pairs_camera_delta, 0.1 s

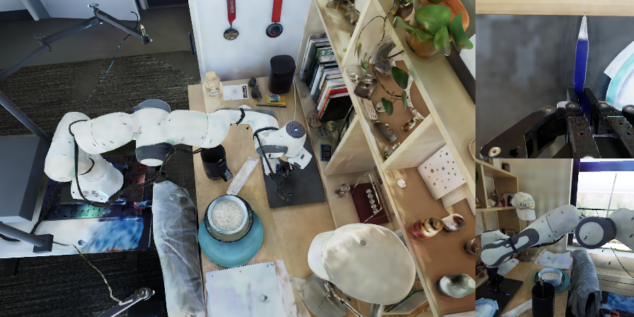R 196 47 1340, 0 42 91, -13 -90 42, 12. Camera 1273, 0 -46 -89

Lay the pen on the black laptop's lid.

position x=+14 y=+16 z=+9 rotation rx=-2.1 ry=+0.4 rz=-0.2 grip=-12
